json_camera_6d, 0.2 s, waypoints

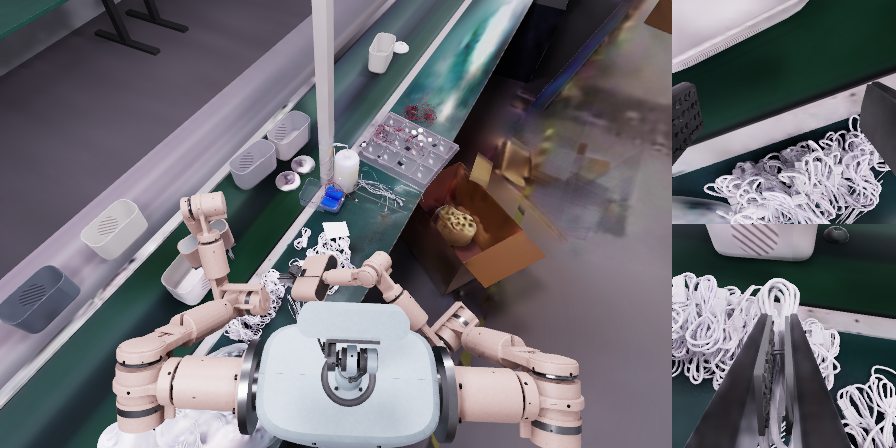R -168 173 1222, -78 10 62, 33 -78 53, 5. L -385 129 1257, -1 52 85, 77 -54 34, 82. Camera 1270, 1 -55 -83
{"right": {"position": [-0.168, 0.173, 1.222], "rotation": [-0.537, -0.619, -0.573, 0.328, -0.779, 0.534], "gripper": 0.005}, "left": {"position": [-0.385, 0.129, 1.257], "rotation": [-0.637, -0.660, 0.398, 0.770, -0.540, 0.338], "gripper": 0.082}}

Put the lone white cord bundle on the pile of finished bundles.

{"right": {"position": [-0.223, 0.206, 1.204], "rotation": [-0.544, -0.582, -0.604, 0.253, -0.800, 0.544], "gripper": 0.002}, "left": {"position": [-0.384, 0.129, 1.257], "rotation": [-0.638, -0.659, 0.398, 0.770, -0.541, 0.338], "gripper": 0.082}}
